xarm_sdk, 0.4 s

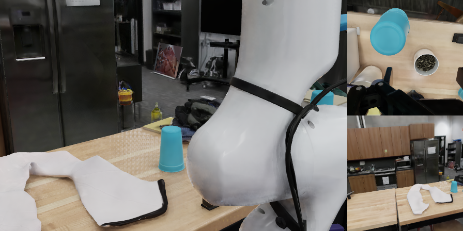R 521 260 256, 1 5 -100, -100 0 -1, 88. Camera -419 -231 488, 66 68 -31, 72 -69 0
arm.set_servo_cartesian([520.6, 259.6, 256.1, -179.2, 2.7, -90.2])
arm.set_gripper_position(850)

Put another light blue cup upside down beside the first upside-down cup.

arm.set_servo_cartesian([573.4, 219.7, 238.8, -179.8, -0.1, -90.0])
arm.set_gripper_position(847)
